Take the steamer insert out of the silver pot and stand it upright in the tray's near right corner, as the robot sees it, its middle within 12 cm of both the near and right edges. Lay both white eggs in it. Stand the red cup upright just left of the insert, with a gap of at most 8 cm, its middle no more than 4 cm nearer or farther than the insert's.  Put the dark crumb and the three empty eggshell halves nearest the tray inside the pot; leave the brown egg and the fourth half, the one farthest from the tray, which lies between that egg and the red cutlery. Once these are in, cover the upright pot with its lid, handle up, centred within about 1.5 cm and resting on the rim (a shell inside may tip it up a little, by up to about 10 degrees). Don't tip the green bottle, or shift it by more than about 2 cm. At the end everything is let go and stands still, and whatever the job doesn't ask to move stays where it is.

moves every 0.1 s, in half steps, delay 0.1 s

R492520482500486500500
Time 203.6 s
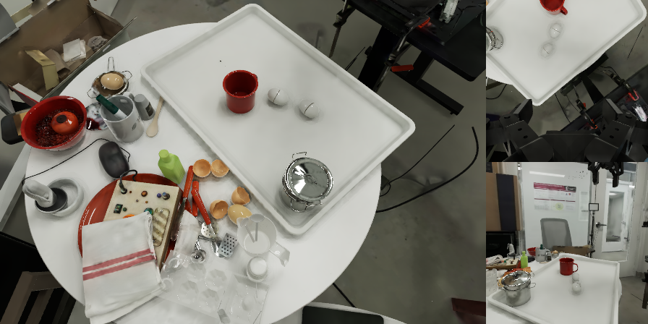C563 R555577402502600502500498600085

R485540463500472500500
R474570435499450498500
R470586421497438499500
R465600410497428499500
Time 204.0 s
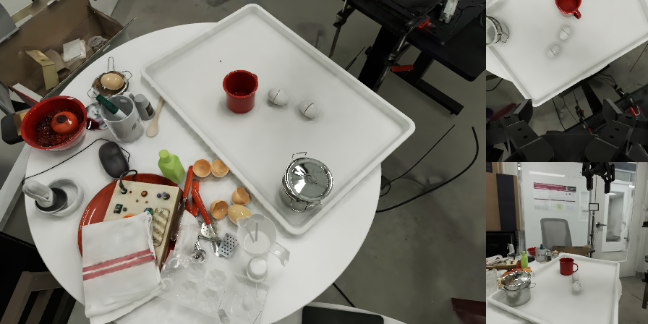C563 R552585395501600502480499598085

R465602410497428499500
R466604408499428498500
R466606408499428498500
R468606407499428498500
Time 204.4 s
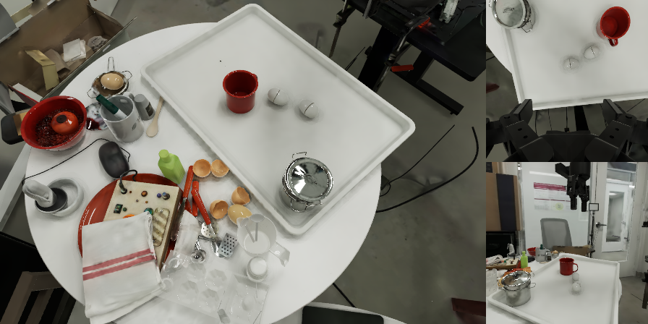C563 R544602378501600501439500580085

R467604410499428498500
R466602408500428500500
R464602409500426500500
R463602407500426500500
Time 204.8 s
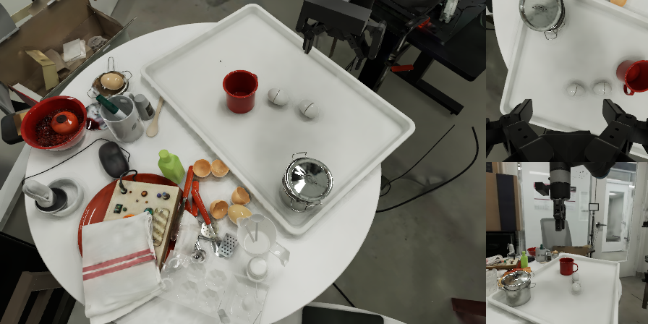C563 R538619364501600501414500550085

R464602409499426498500
R468596411500432500500
R470592417500436500500
R475576432500448500500
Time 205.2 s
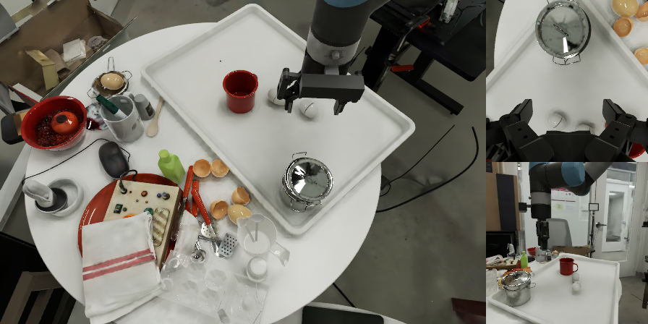C563 R531638345500600500400500503085

R481564445499456498500
R491536471500476500500
R499518487500488500500
R504504500
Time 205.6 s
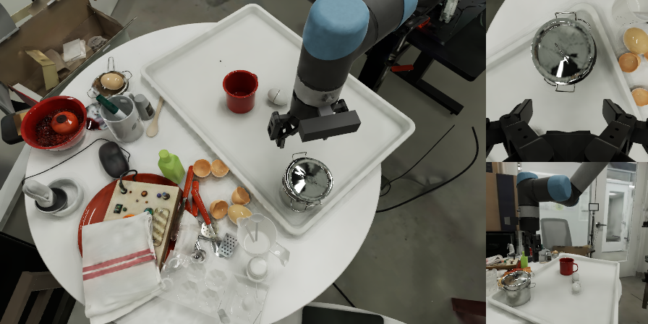C563 R527647336500600500402500479085

R504504500
R504504500
R503504501
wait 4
R504530503500500500470
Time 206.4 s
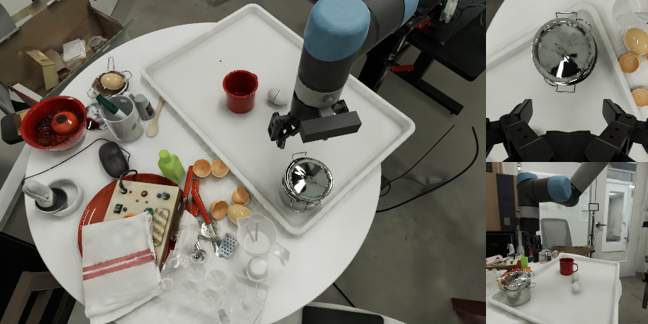C563 R527648336500600500402500479085

R506558504500498500470
R504572503502498499471
R503562501502498499486
R500548500
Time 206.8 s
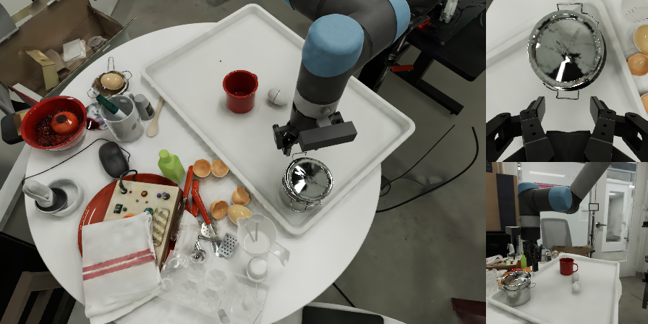C563 R528656337500600500403500478056

R500538500
R499520498
R500508500
hold
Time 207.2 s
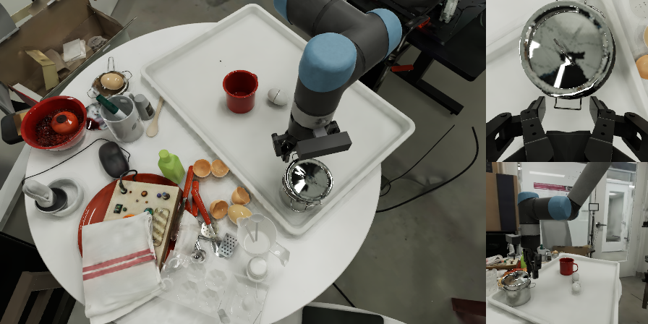C563 R528663337500600501403500478055

hold
hold
R498498501498500501460
R498498501498500501460
R498498501500500500460
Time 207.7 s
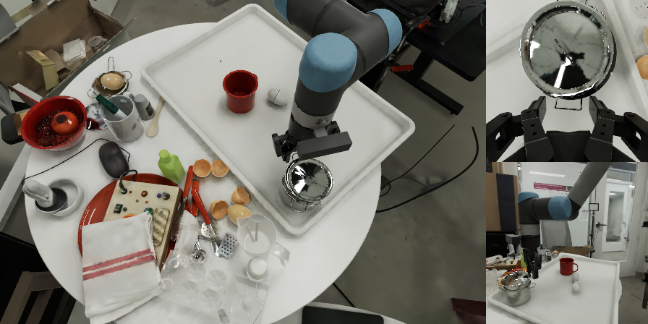C563 R528663337500600501403500477053

R497498499500500500461
R497498499500500500468
R500500500500500500468
R500500500500500500468
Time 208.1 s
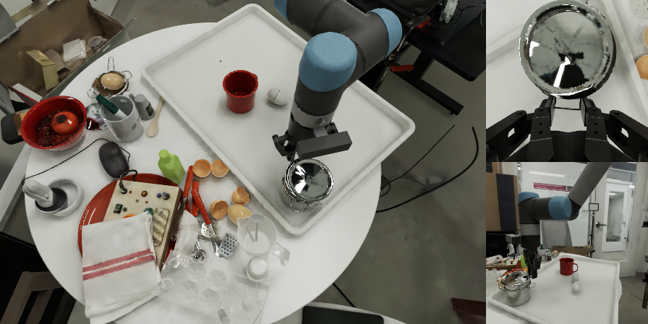C563 R528663337500600500403500477032

R500468500
R500436500
R492420544500504500490
R484428585500506500490
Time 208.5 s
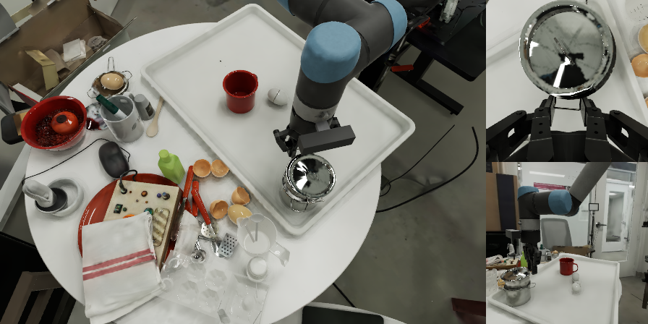C563 R528657338500600500403500477032

R474452629500508500490
R473472641500508500490
R473490651500510500490
R473494651498510501490
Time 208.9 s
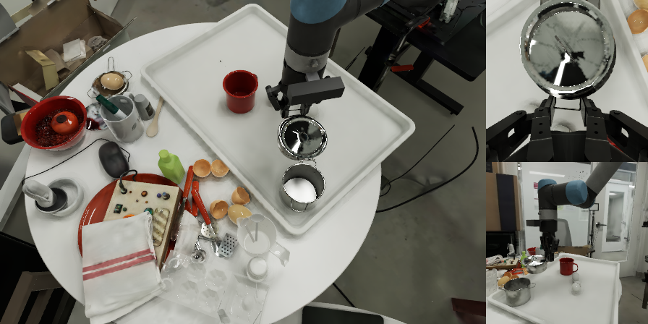C563 R525649356500600501402501481032

R473496650498510501490
R471498650500508500490
R471496650500510500490
R473496650500508500490
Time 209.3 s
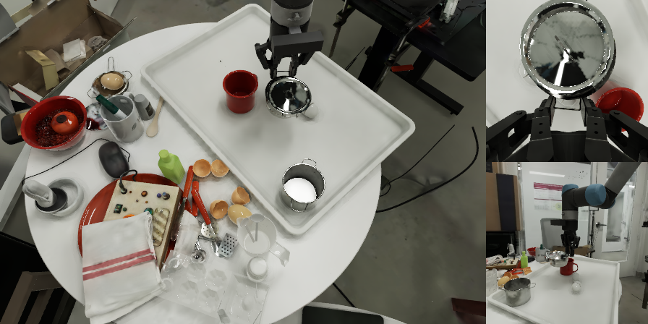C563 R519649386501600500401501488032

R472496652499510503490
R473498651501508502490
R472498652501510502490
R473498651500510500490
